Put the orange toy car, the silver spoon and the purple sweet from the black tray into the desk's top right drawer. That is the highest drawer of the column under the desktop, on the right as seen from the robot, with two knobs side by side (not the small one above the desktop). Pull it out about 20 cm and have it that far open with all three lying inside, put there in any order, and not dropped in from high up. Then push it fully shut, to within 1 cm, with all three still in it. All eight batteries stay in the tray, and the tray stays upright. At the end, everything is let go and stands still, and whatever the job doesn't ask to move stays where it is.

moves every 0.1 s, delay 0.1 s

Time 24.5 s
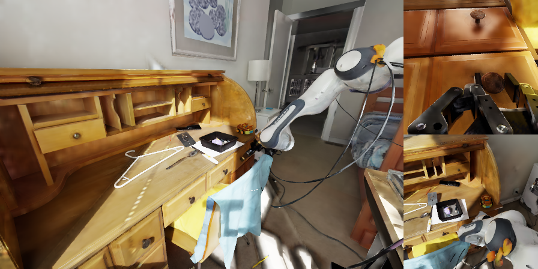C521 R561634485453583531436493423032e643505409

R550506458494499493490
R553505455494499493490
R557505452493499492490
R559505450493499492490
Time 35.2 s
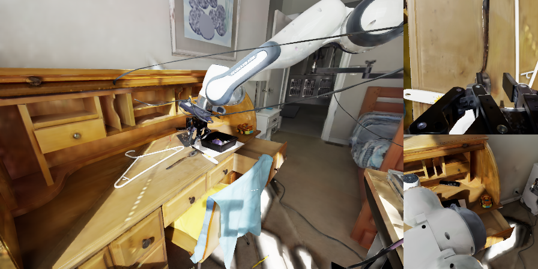C521 R484580433465593508426467558028e602478370

R494499493495503500500
R495499494495503500500
R496499493495503500500
R496498495496502499500
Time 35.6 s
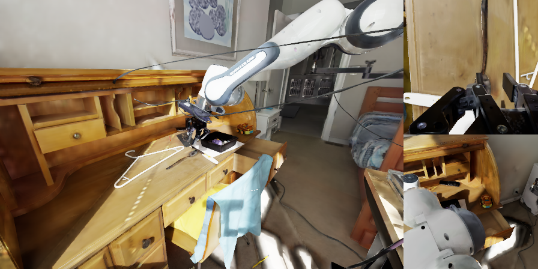C521 R483580432464593507426467559028e601479370

R497499496
R498500498
hold
hold
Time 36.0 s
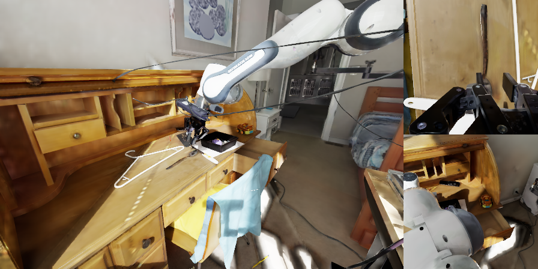C521 R482579431465594505427470561028e601480370

hold
hold
hold
hold
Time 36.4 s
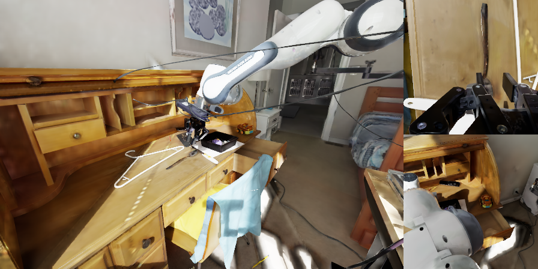C521 R482580431465594505427470562028e600481370

hold
R496506499501501500500
R492512499
R485525499502502499500
R480537499503502498500
R482533500503502499500
R481536503503501499500
